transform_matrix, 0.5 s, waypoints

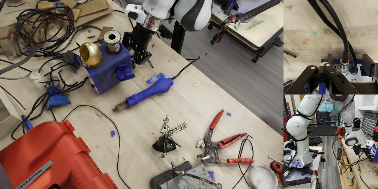R 629 28 21, 53 -6 -85, 10 99 -1, 54. Camera 901 413 653, -30 -34 -89, -74 67 -1
matrix: -0.843 0.100 0.529 0.629 0.078 0.995 -0.064 0.028 -0.533 -0.013 -0.846 0.021; gripper: 0.054

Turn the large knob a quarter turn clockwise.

matrix: -0.869 0.109 0.483 0.588 0.000 0.976 -0.219 0.038 -0.495 -0.191 -0.848 0.052; gripper: 0.053
